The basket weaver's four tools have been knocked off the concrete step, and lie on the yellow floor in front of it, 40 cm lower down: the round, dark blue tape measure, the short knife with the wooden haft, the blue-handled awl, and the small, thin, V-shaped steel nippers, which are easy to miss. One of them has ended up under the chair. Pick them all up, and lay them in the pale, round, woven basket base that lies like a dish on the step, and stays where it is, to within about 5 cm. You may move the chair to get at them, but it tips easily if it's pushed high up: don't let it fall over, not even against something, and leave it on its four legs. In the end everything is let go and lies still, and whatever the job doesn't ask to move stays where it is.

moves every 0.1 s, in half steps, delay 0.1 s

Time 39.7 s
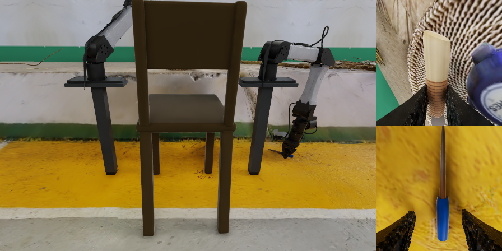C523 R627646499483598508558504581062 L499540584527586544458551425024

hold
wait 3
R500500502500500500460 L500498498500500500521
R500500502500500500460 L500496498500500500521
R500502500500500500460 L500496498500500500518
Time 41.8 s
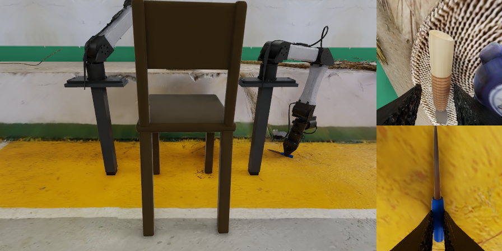C523 R625646498483598507558504581014 L498539584526586544459551425043

R484342516 L417410473498484500500
R487322536502496498490 L389402473502476498500
R463320538502496498490 L365404471505468495516
R436332531500500502490 L359412475511464492516
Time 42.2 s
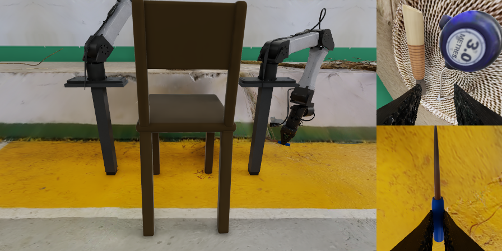C523 R618622499481598505553506585014 L481532575518591537463541417051

R411342525499504506490 L360430467513464492527
R400344524497506510490 L364442465517464492520
R394346525500508512490 L372440466523466491525
R390346526498510512490 L374434469527466490516
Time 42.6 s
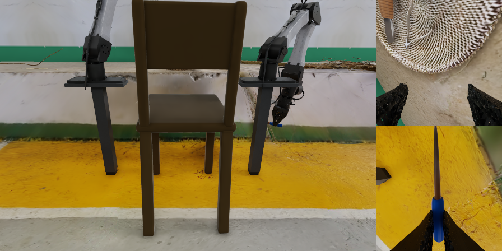C523 R603598503480598503547507588014 L455528562508594534477535409086

R377350519498510514490 L377426471531468490508
R366354513494510517490 L377426471533470491500
R358360508492512517490 L385432474533472491500
R353366501488512518490 L392440477531474494500
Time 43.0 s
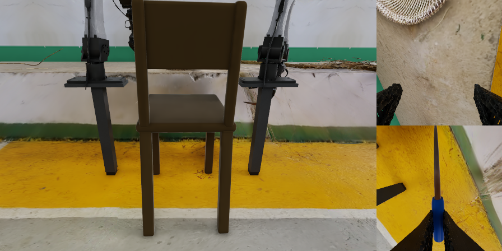C523 R584576509478597504542505591014 L432521551503592539494539408093

R351372503488514518490 L409448485530480496500
R352376497486516516490 L419456487528484496500
R354380498482518515490 L439462495526490498500
R358376512486518512490 L452466501524492499500
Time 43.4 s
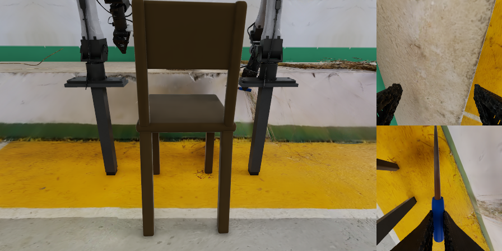C523 R560559512473596502536508593014 L416518543497590543507543410093

R361376532487522508490 L471468510522498499500
R364380537489526506490 L482472515522500497500
R366390551488530502490 L495474519520504497500
R371404561490532497490 L503474522520506497500
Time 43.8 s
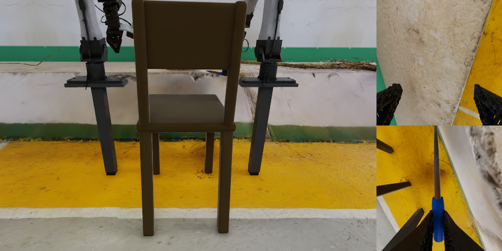C523 R535541521470595502536509593014 L410517541494590544511544411093

R377428574489534491490 L508474527520506497500
R382442581492536487490 L510474527520506495500
R386450591498538488490 L510474527520506495500
R386452597504538487490 L510474527520506495500
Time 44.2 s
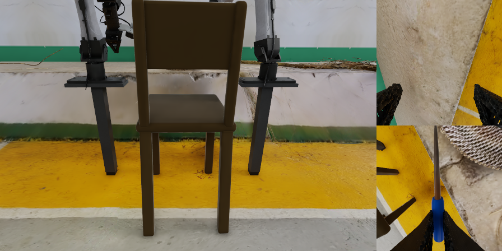C523 R512533536472596502545511589014 L411517541495590544510544411093

R396456593509538489490 L508474525520504497500
R405458588509536491490 L503478524518502497500
R425468571509532493490 L501486520512502498500
R440474561509530493490 L500492514508500499500
